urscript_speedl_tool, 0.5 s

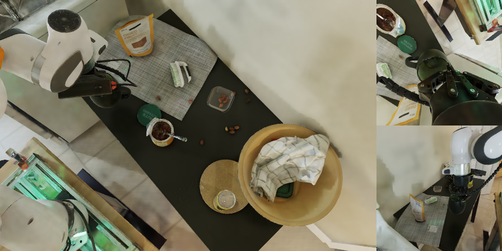R -319 920 419, -15 99 -2, -97 -15 -17, 7. Camera 1104, 0 95 30, 100 0 0

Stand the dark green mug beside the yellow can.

speedl(in_tool([0.048, -0.024, -0.029, 0.00, -0.04, 0.31]), a=5)
rq_move(255)
